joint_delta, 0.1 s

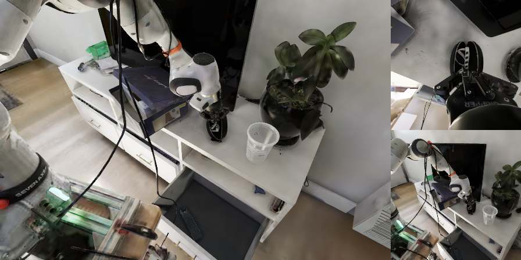R joints -10 54 -19 -104 53 166 93, 554 -358 556, 21 -15 -97, 27 -94 20, 8. Camera -113 -480 1203, 65 22 -72, 32 -95 0

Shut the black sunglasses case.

R505498496496504499495492
